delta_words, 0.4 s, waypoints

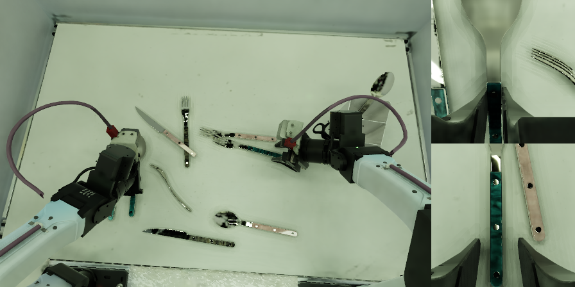R 160 719 186, -80 56 23, 26 -3 96, 37. L -219 731 120, 3 86 50, 100 -1 -5, 12. Camera 749, -1 96 28, 100 1 0

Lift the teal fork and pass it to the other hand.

R down 10 near 2 tipnear 1 tipright 1 close 1 L left 1 down 1 near 2 tipaway 0 close 12
